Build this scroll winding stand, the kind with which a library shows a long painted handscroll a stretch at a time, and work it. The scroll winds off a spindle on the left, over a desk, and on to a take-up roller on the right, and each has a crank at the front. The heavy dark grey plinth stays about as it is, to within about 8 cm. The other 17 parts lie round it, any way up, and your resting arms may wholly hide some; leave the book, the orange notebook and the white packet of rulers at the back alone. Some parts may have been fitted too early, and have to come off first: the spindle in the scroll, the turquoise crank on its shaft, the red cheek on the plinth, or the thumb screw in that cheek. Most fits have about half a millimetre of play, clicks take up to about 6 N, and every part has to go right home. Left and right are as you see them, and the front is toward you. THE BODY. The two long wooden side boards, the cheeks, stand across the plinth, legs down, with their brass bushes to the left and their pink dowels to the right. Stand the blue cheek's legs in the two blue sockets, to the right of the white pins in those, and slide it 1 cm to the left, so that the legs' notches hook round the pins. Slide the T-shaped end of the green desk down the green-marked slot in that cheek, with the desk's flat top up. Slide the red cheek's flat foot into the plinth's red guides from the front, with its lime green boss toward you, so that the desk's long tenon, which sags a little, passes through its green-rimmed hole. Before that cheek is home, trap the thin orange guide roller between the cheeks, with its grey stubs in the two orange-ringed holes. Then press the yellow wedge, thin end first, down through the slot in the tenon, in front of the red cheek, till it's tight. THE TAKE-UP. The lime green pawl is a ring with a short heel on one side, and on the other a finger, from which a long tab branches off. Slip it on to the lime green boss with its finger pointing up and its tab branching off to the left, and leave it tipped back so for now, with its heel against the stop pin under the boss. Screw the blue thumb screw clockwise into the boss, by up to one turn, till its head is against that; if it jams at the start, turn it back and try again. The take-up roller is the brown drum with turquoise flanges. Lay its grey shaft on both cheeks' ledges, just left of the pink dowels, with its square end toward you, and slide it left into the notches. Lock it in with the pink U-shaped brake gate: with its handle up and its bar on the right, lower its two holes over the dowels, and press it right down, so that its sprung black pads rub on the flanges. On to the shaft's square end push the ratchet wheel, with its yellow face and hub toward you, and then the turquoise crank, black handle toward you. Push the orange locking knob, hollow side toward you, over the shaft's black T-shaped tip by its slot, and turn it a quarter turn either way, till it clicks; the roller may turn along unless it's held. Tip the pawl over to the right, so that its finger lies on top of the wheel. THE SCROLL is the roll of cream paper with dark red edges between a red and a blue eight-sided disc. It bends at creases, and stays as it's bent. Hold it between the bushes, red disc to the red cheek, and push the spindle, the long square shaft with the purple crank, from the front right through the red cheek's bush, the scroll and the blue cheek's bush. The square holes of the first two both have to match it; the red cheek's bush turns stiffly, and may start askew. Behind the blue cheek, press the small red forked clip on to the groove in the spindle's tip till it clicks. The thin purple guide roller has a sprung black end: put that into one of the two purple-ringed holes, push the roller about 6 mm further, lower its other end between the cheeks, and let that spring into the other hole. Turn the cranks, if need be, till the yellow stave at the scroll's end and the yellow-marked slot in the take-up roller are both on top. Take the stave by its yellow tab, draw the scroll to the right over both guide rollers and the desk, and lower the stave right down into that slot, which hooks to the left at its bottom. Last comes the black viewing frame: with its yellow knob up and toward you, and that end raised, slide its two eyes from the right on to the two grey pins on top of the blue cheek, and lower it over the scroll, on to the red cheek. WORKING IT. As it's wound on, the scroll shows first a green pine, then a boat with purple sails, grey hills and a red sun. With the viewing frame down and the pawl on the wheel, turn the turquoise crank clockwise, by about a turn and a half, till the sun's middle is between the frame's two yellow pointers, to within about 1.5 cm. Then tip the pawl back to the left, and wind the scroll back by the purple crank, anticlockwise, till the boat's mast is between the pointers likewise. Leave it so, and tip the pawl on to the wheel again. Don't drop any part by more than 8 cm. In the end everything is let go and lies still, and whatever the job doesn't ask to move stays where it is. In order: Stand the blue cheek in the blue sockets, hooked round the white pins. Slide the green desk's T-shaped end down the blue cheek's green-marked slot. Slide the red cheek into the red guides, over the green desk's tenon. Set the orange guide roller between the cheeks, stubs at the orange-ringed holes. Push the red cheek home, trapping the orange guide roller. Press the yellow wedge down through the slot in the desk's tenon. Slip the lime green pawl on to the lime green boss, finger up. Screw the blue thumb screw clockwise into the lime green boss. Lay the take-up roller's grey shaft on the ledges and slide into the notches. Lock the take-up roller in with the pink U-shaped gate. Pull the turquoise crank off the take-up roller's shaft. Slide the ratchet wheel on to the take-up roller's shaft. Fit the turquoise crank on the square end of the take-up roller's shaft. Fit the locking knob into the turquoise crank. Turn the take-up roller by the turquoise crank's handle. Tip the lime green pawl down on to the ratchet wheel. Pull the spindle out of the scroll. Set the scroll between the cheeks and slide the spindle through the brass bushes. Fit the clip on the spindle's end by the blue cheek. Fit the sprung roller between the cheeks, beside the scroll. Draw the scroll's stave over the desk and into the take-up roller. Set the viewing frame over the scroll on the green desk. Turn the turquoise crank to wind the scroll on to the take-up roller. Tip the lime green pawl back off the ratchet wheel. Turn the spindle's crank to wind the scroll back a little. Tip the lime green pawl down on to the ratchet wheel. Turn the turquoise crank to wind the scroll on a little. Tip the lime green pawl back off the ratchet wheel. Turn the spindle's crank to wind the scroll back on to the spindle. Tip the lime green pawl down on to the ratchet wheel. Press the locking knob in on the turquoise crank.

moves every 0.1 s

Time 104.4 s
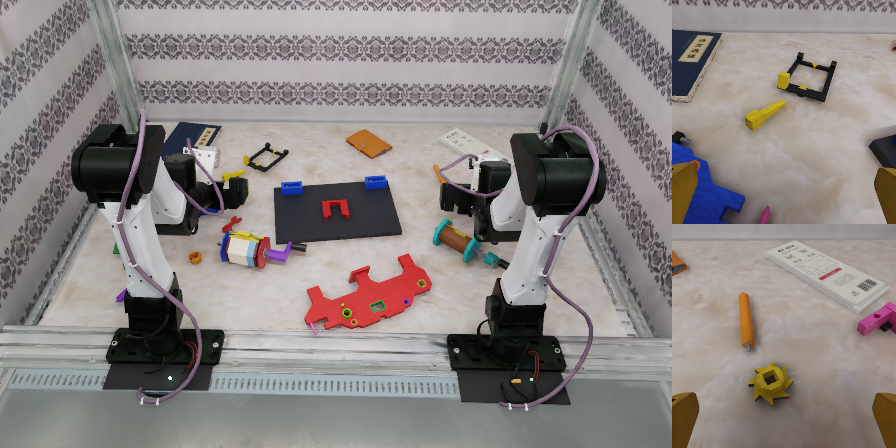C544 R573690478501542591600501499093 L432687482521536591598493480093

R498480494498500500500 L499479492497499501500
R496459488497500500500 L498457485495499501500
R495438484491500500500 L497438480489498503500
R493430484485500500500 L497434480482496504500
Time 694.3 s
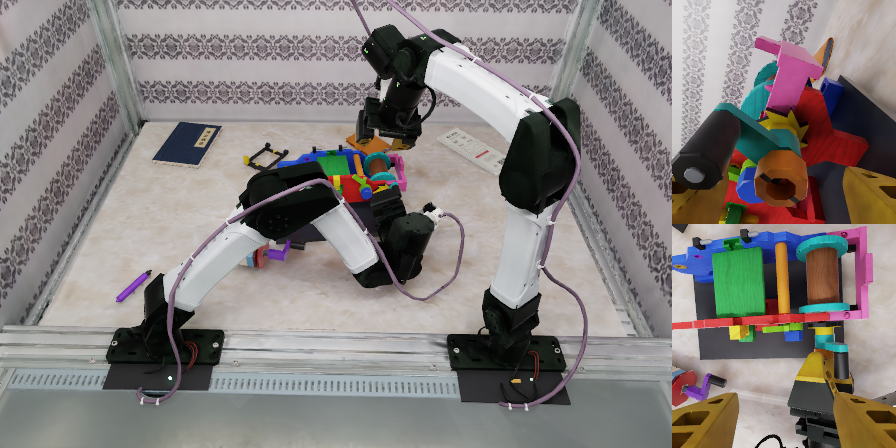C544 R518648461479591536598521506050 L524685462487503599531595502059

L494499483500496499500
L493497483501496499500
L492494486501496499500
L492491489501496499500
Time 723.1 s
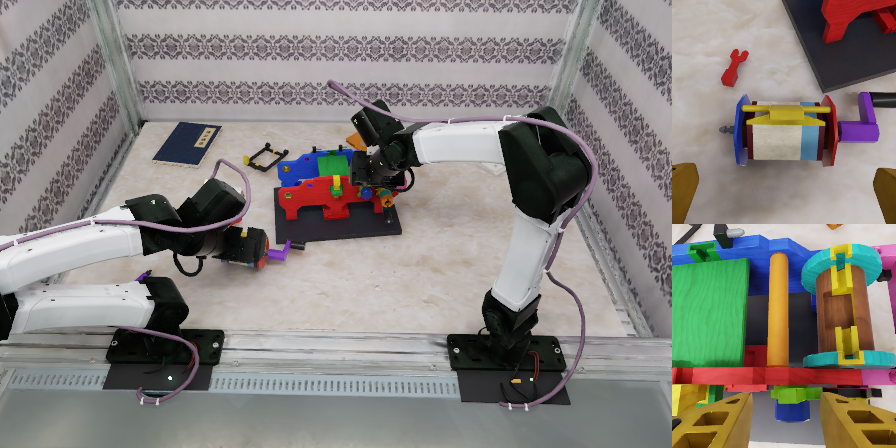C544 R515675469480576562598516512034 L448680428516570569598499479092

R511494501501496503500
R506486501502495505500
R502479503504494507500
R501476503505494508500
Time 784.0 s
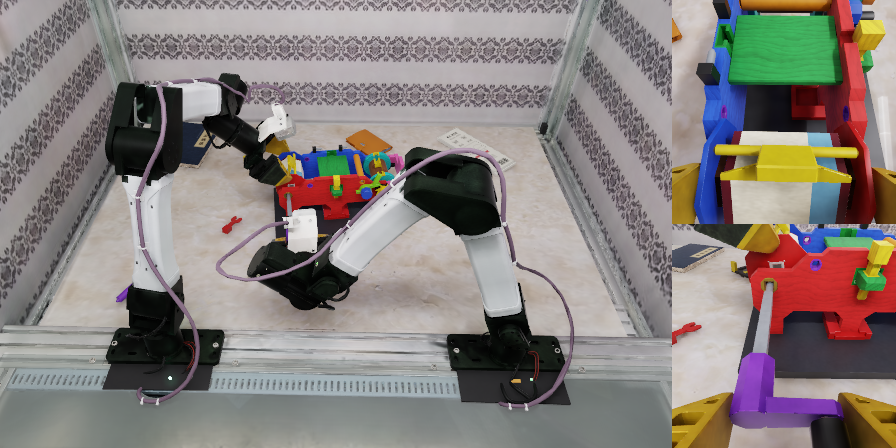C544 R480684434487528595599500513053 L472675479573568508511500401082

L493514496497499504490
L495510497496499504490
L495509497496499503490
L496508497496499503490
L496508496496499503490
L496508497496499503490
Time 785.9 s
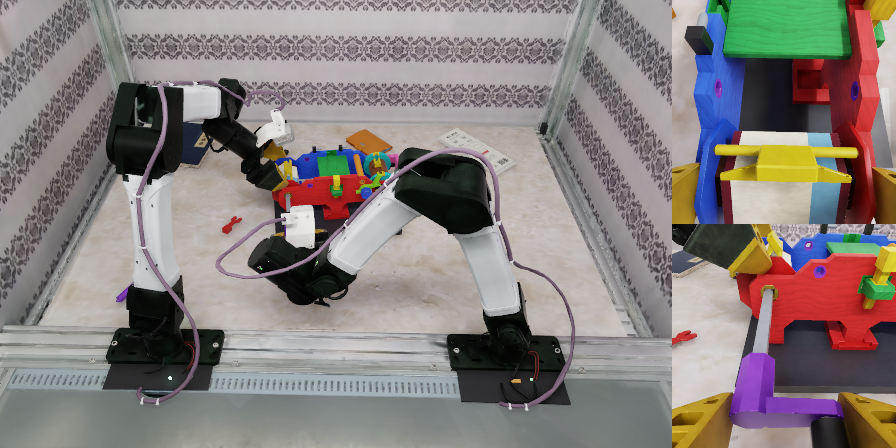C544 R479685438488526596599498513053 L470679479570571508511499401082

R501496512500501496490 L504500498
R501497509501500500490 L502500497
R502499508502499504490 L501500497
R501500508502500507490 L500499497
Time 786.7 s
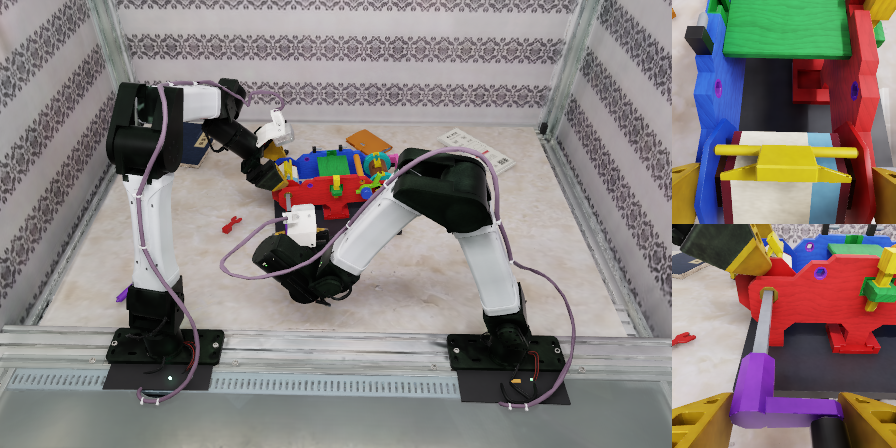C544 R479685440487525596599499514053 L470679479570571508511499401082

R499497506 L502498497
R500497506 L502498497
R500497506 L502498497
R500497506 L502498497
R500497506 L502498497
R500497506 L502498497
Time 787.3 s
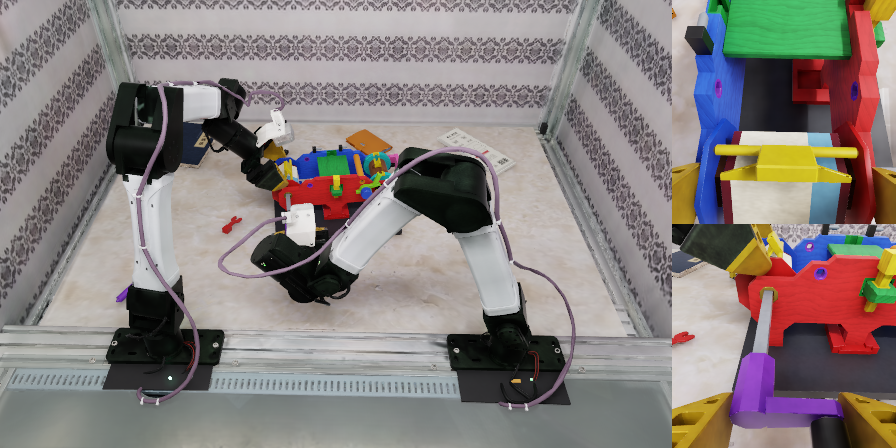C544 R479685440488526596599498513053 L470679479570571508512499401082

R499497506 L502498497
R499497506 L502498497
R499498505 L502498497
R500499504 L502498497
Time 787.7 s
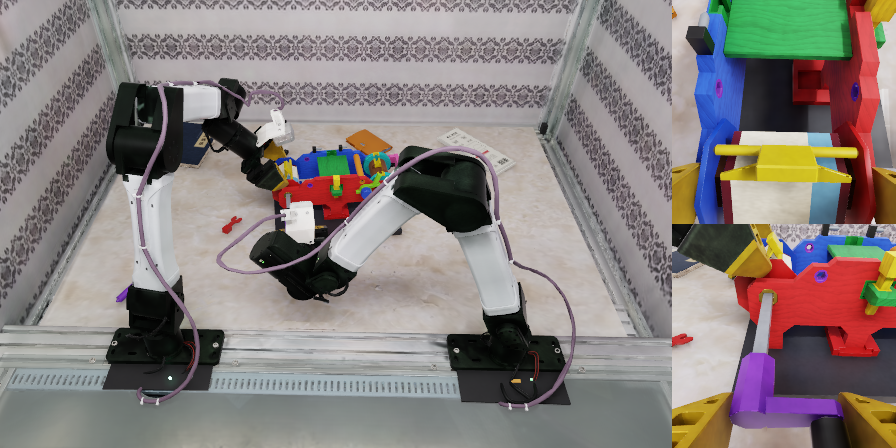C544 R479685441488526596599498513053 L470679479570571508512499401082

R500499502 L502498498
L502499498
L502499497
L501499498
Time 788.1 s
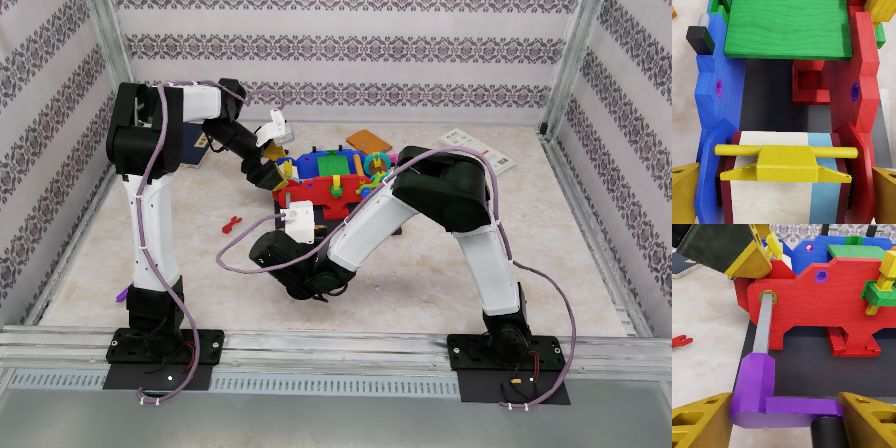C544 R479685441489526596599498512053 L470679479570571508512499401082

L501499498
L501499498
R501498500 L501499498
R501498500 L501499498
R501498500 L501499498
R501498500 L501499498
R501498500 L501498499
R501498500
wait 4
R502498505500499501490 L500499500
R502498510500499503490
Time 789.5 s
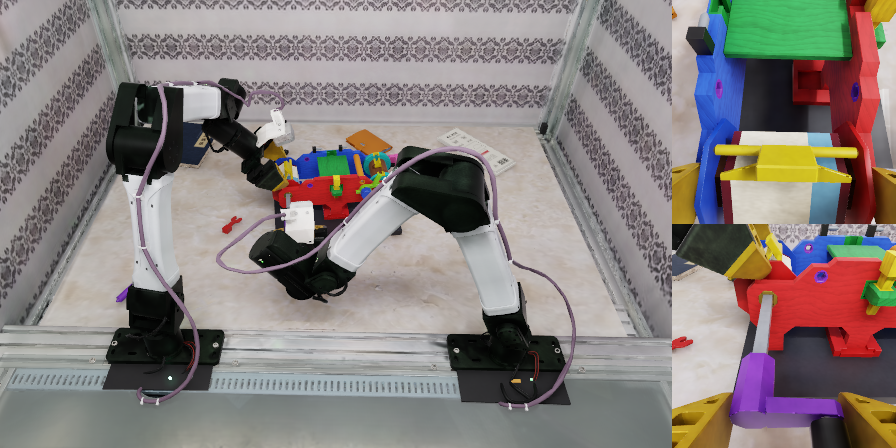C544 R479685441488526596599500512053 L470679479570571508512499401082

R501498514 L500500500500500500514
R500499514501500501490 L501500500500500500511
R499498514501501498490 L500500500501500500510
R499498513501501495490
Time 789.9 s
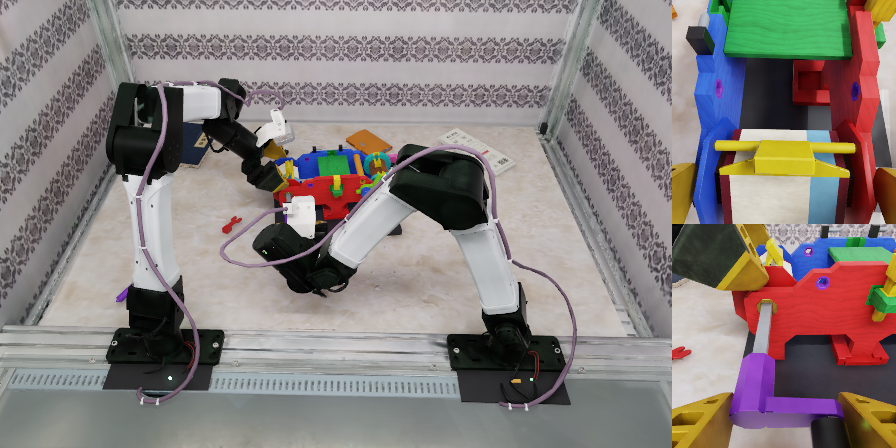C544 R478684445488525596599502512053 L470678479570571508512499401091

R499497514500501495490
R500497514499500495490
R501498511499499496490
R501499511500498498490
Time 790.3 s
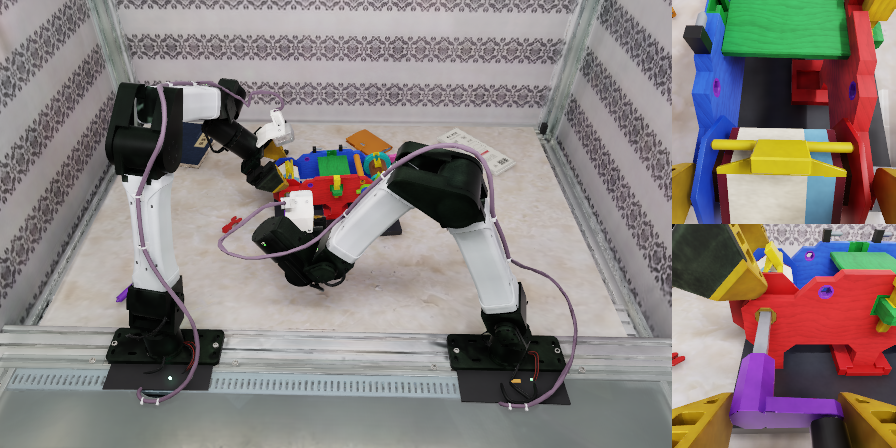C544 R478684448489526596599500511053 L470678478570571508512499401091

R501499511
R501500512501498501490
R500500508
R500500505501500500490
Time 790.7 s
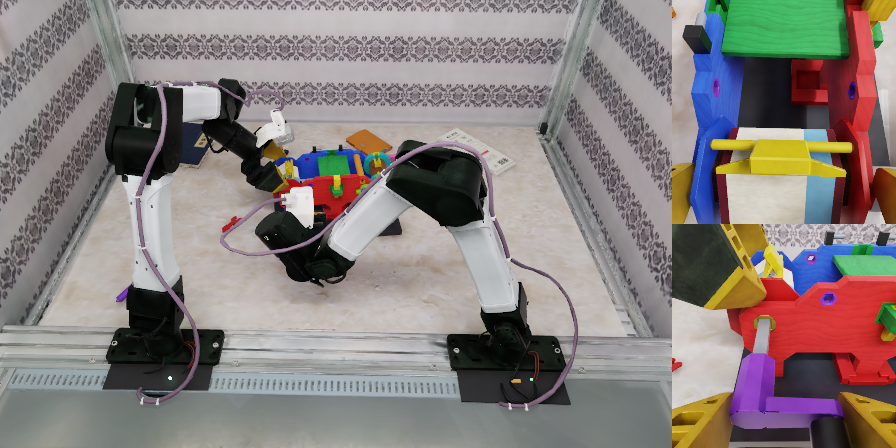C544 R478684451488526596599500512053 L470678478570571508512499401091

R500500502
hold
hold
R501500502
R501500502
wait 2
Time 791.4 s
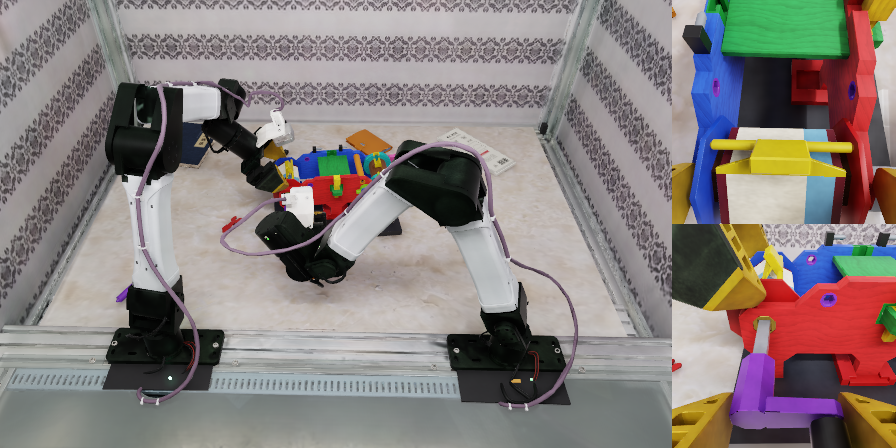C544 R478684451488525596599500512053 L470678478570571508512499401091

hold
hold
hold
R501500505501500502490 L493490494499502500500
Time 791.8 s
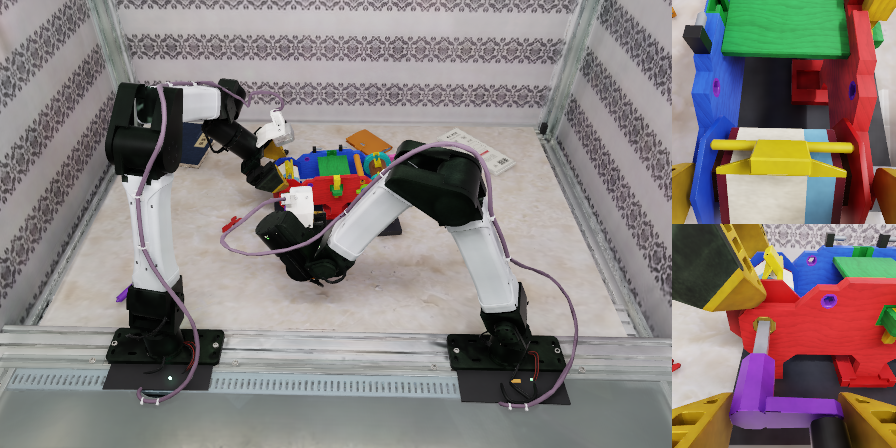C544 R478684451488525596599499512053 L470678478570571508512499401091

R501500510503499504490 L486481487498504500500
R501500513503500503490 L482475487499504500500
R500499513503500502490 L480470489499503499500
R500498513502501499490 L482470489498502498500
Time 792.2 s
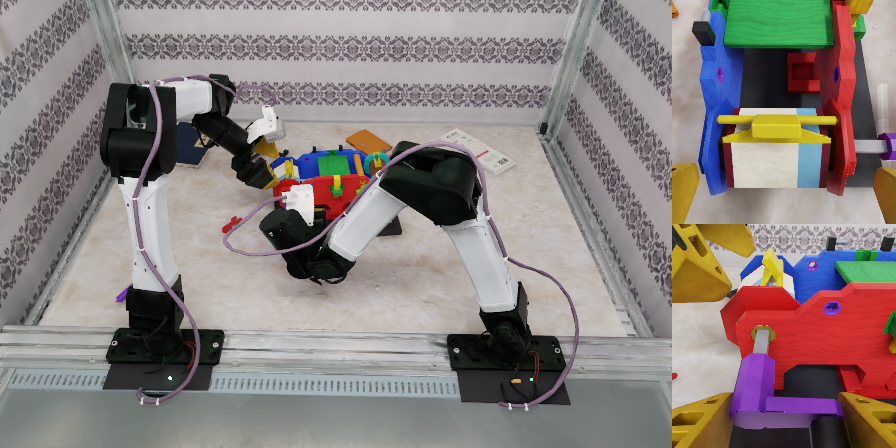C544 R478684454488523597599500513053 L465674477569572507511500401091

R499497513500502497490 L484473490498502498500
R499497511500502498490 L490479492498502497500
R500497510499501498490 L493483498499501497500
R500496511 L495485502500499497500
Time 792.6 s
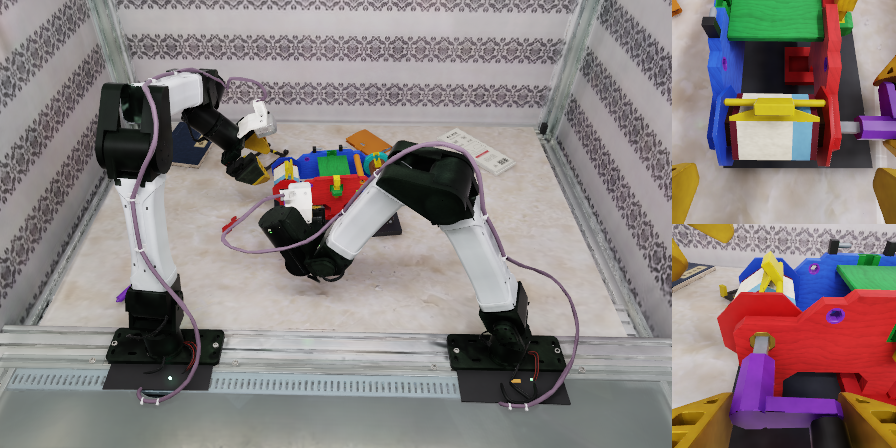C544 R477684456489522597599498512053 L461671476568573507510500401091

R500496512498500499490 L495485506500498497500
R500496512 L496487506500498497500
R500497515499499502490 L497487505
R500497517499499503490 L499490502
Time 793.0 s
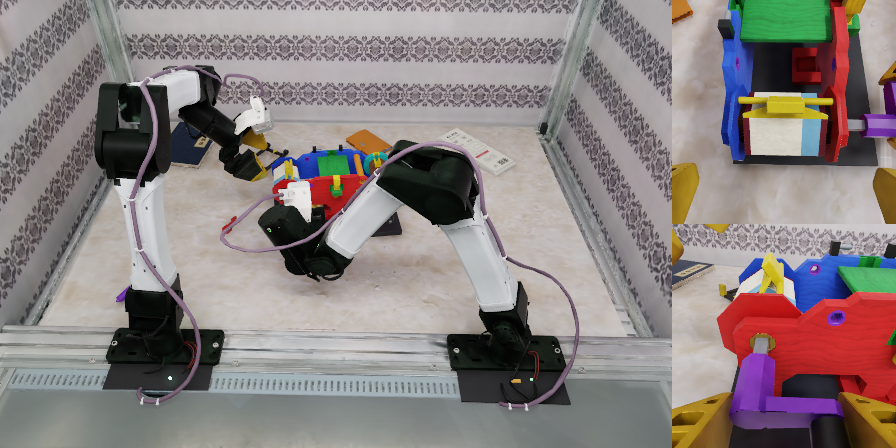C544 R477684456489523597599496512053 L460670477568572509512501401091

R500497519500498504490 L499491501
R500498518500500506490 L500491500
R500498515501501507490 L500491500
R501498508501503504490 L500493500
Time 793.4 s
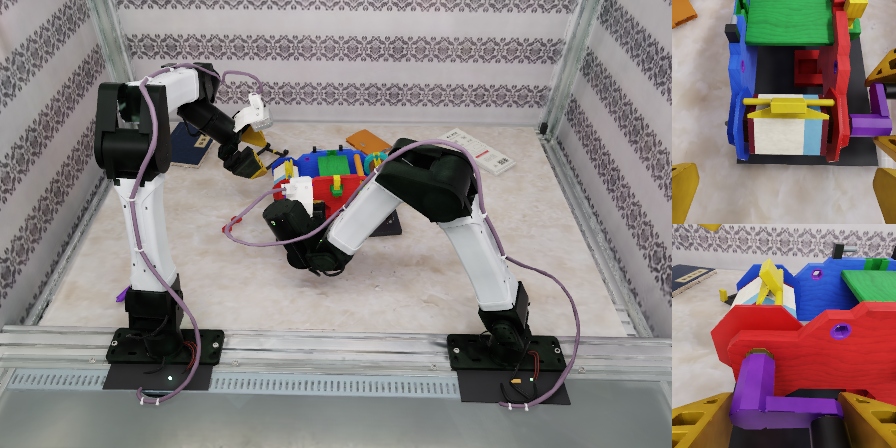C544 R477684460487522597599500513053 L459668478569572510512502401091

R501497507500504502490 L501497499
R502497506500503500490 L501500498
R502497505500501500490 L501501499
R503497503
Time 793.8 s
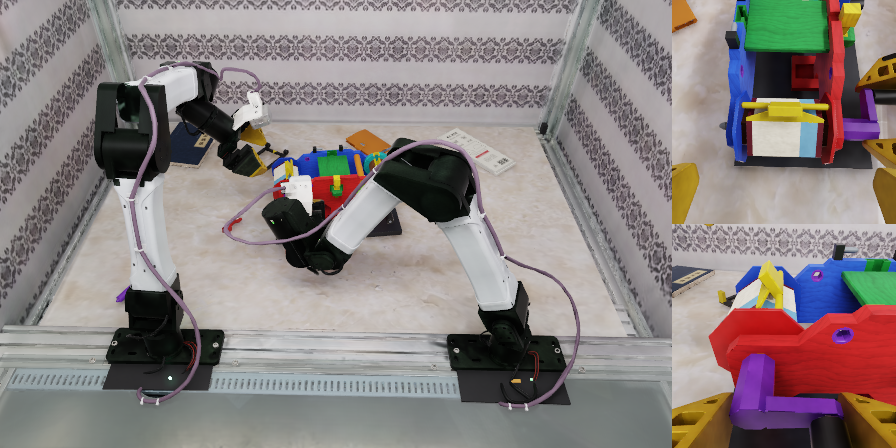C544 R477684461488522597599500512053 L459667477570571509512500401091

R503497503 L500502501
R502497503 L500503501
R502497503 L500503501
R502497503 L500503501
R502497503 L500503501
R502497502 L500503501
R502497502 L500503501
R502497502 L500502501
R502497502
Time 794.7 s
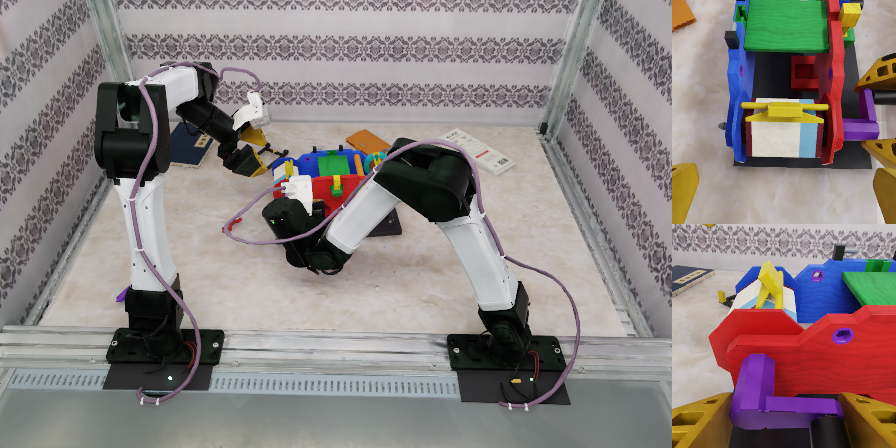C544 R477684461488522597599500513053 L459667477570571508512499401091

R502497502
R502497502
R502497502
R499499500500499500533
R496501497499498500533
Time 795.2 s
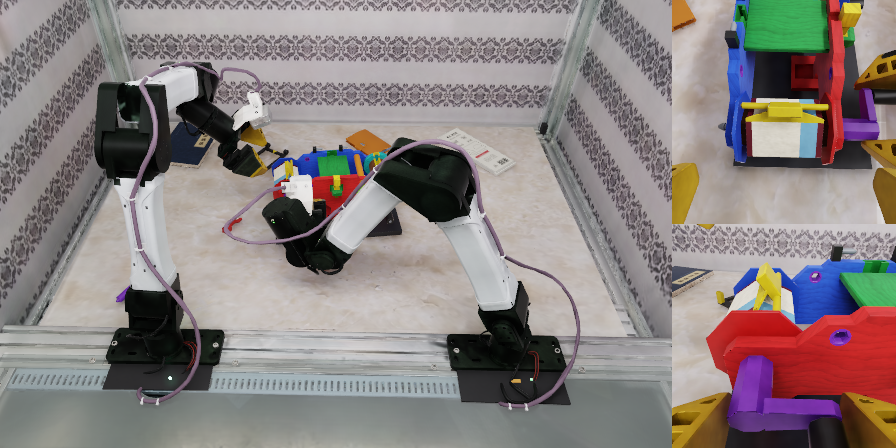C544 R479684462491521597600500509070 L459667477570571508512499401091

R495501497499497500531
R484503488498492500505
R482504486498491500500
R481504486497491500500
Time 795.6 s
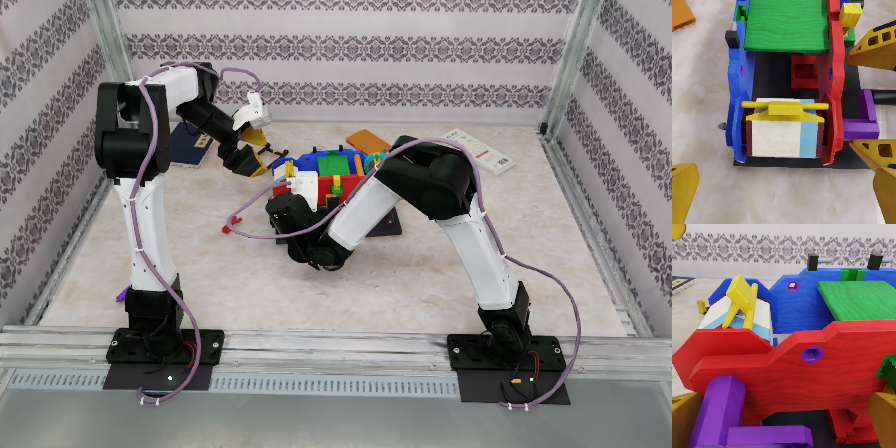C544 R481683464494520598600500506088 L459667477570571508512499401091

R481504486497491500500
R481505486497491500500
R483505488497491500500
R484505489497492500500
R493504483497495499500
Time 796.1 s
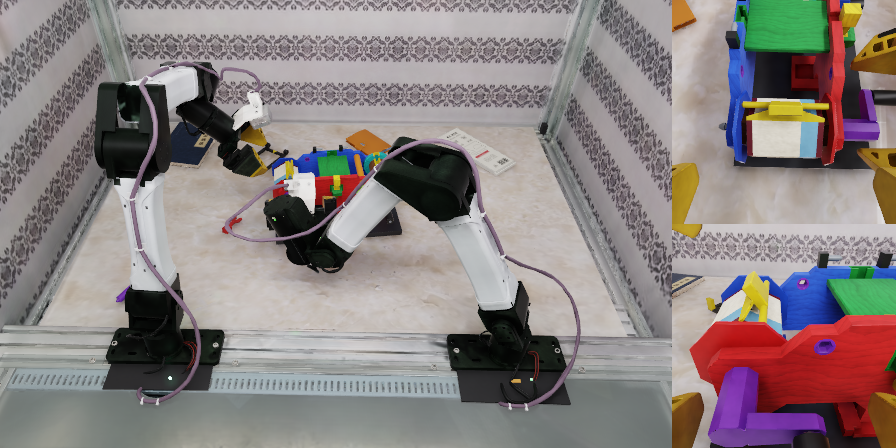C544 R478683462491521597600500509088 L459667477570571508512500401091

R503502478498499499500
R508502482
R513499483499503499500
R516498485499504498500
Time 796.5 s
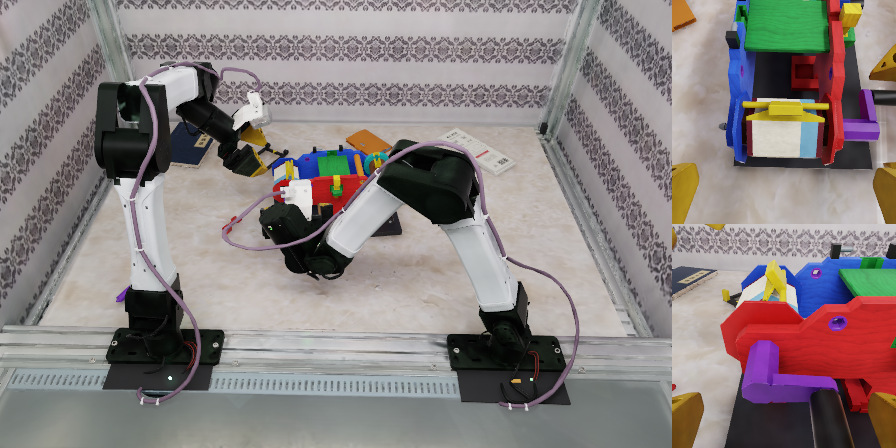C544 R477683456488522597599501512088 L459667477570571508512500401091

R517498483500504497500
R516499483500504497500
R515500486500504497500
R512500490500503498500
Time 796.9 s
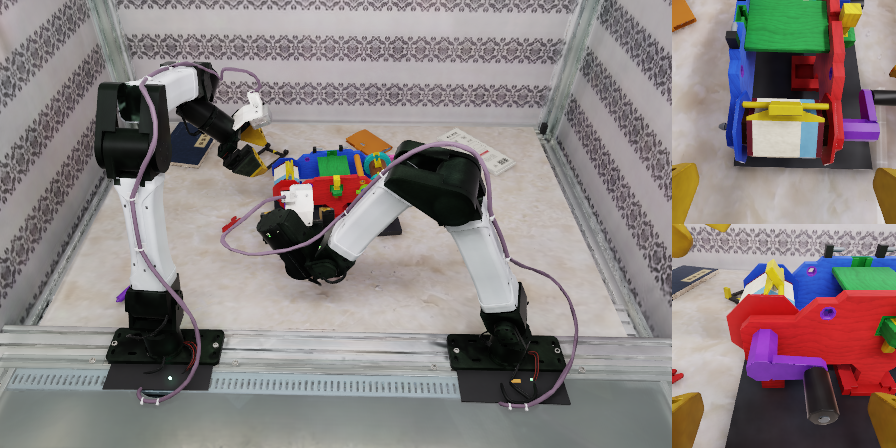C544 R478682452488523597599501512088 L459667477570571508512500401091

R510499493
R507498493500501498500
R505497494501500498500
R505496494
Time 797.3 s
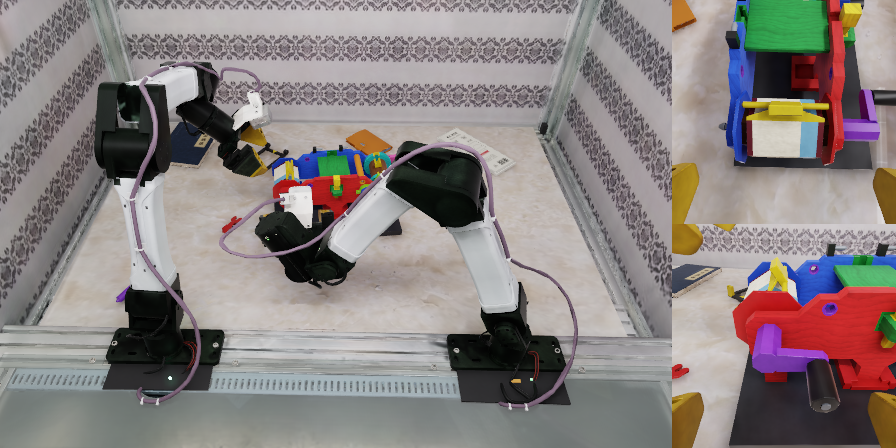C544 R477682450487523597599501513088 L459667477570571508512500401091

R506497496
R507497498
R508497499
R508497499
R508497499
R508497499
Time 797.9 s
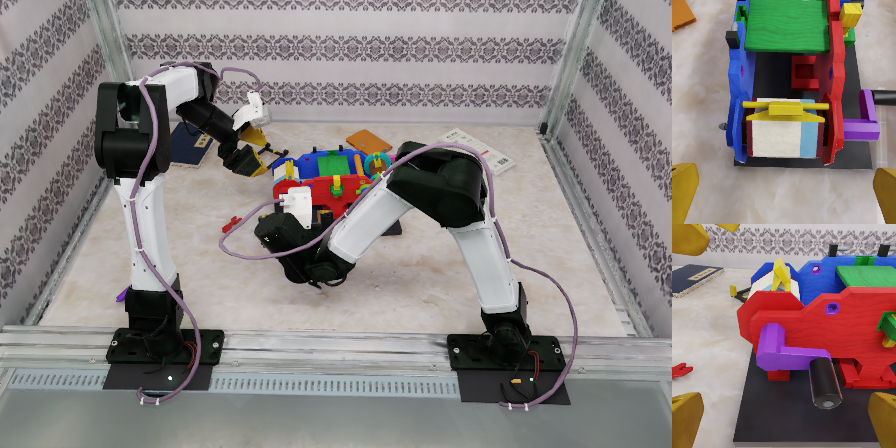C544 R477682449487523597599501513088 L459667477570571508512500401091

R507498499
R506500500
R504502500
R502502500
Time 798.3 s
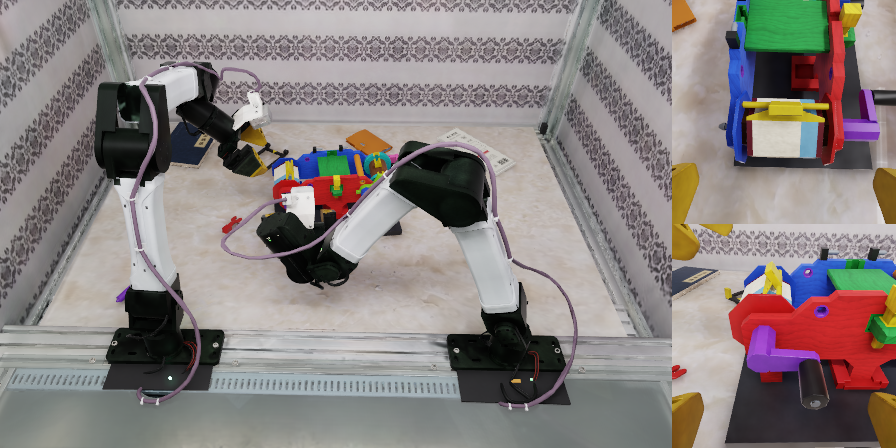C544 R478681449488522597599500512088 L459667477570571508512500401091

hold
hold
hold
R507488504499494499500 L496505497498495504460
R514476509498488498500 L492509494496491507460
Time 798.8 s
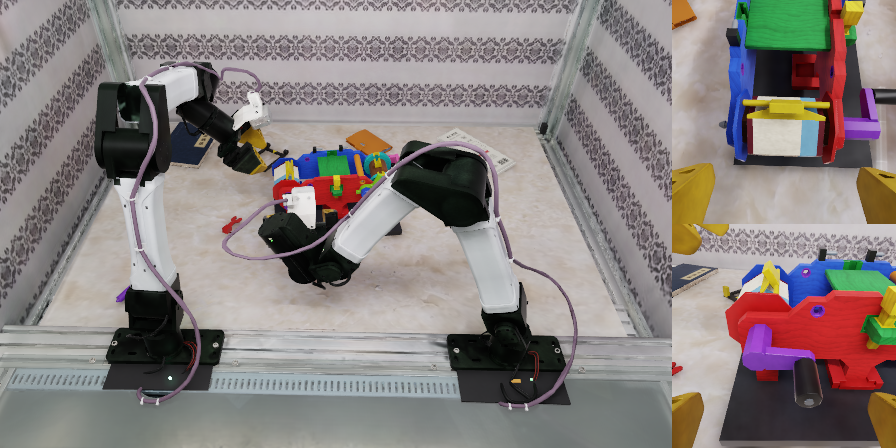C544 R481680449487523597599497514088 L459668478569572509514499401063

R516469511497484499500 L491512492494488508464
R512462517497481501500 L489512488493486509485
R508464516497478500500 L488508487494484510492
R504474512497478498500 L489504488496485509500
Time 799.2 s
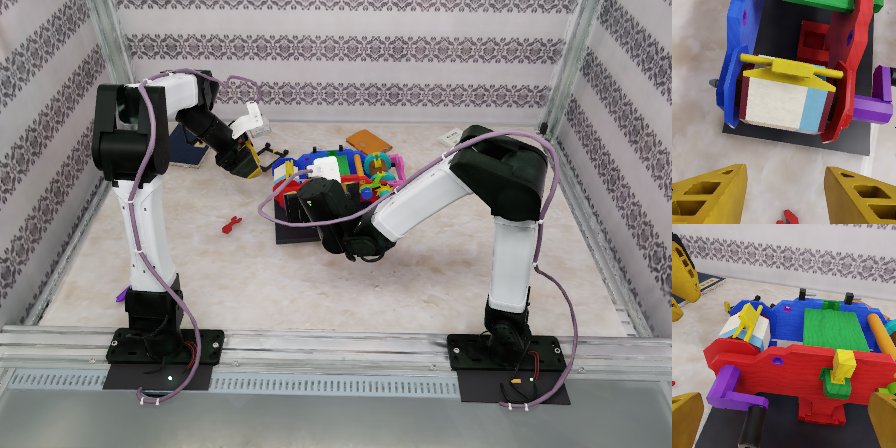C544 R489667454476524594597497525088 L455674475561579510527492404038

R503475511497475497500 L489505488495483510500
R503477511496473495500 L489508488494482511500
R502485508495476494500 L491507489495485510500
R502484509495474494500 L489508488494483511500
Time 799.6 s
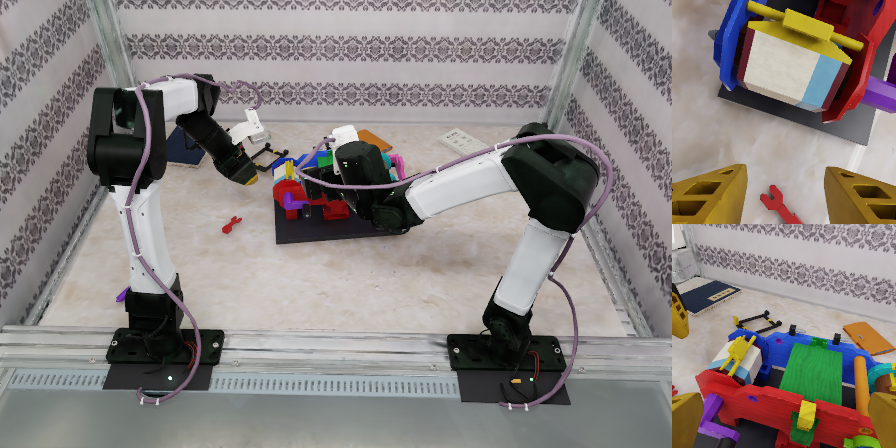C544 R495657460462526589592496540088 L452677473551585513541489410038

R500485509494471493500 L486510487494481512500
R500483513494467493500 L484512484493479514500
R499476517495466495500 L483513483492477515500
R493475517496464497500 L482513484492477515500
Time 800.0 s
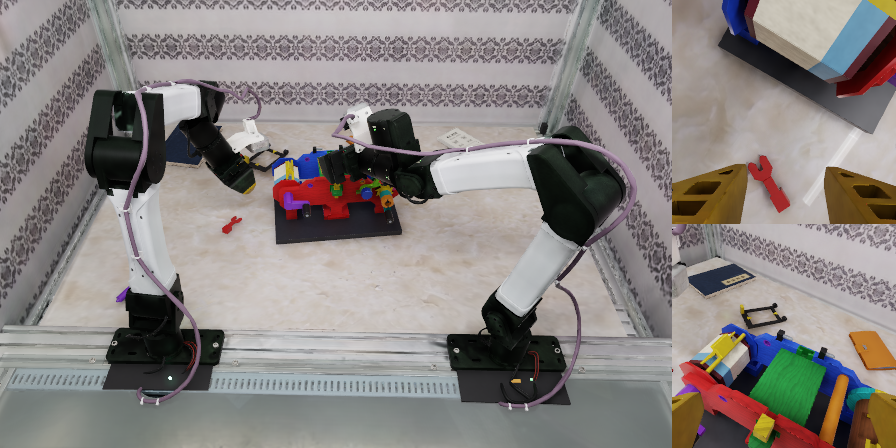C544 R502653468448535578581491558088 L448682469537592512559487420038

R489479515496462497500 L481514484492476515500
R487487516495462497500 L480514484492476516500
R485497518494461496500 L481514483492476516500
R484509520493462495500 L481514482492476516500
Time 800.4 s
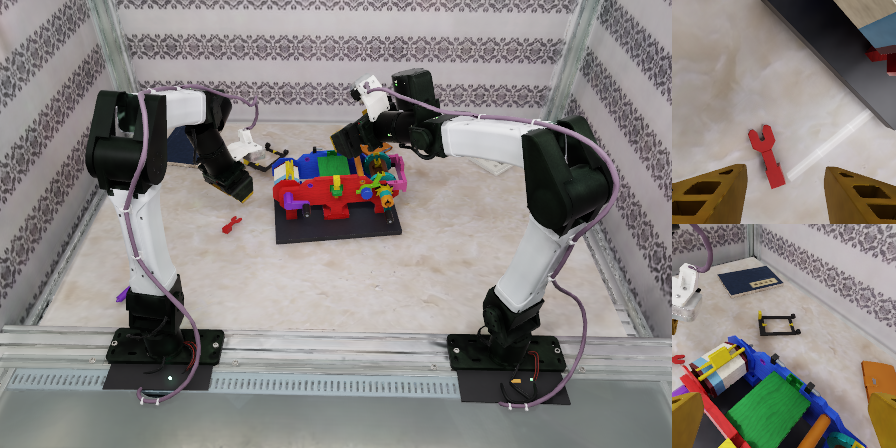C544 R503647478432540561563489577088 L444687467522597510576490436038

R484513521493462496500 L479516480491475517500
R484516522493462497500 L478517480490475517500
R484517523493463498500 L478519478488475517500
R486519521493466499500 L482517478489482514500
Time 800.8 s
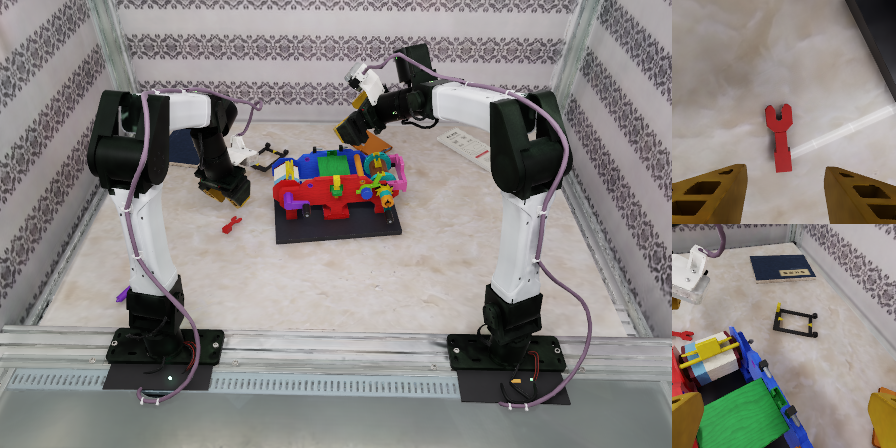C544 R501650490421548538538489592088 L439690465508599508589496454038

R487521515493469500500 L487514479491489510500
R490519505493475501500 L491509482493494507500
R492517502493479502500 L493507483494497505500
R494515501493482502500 L494506483494498505500
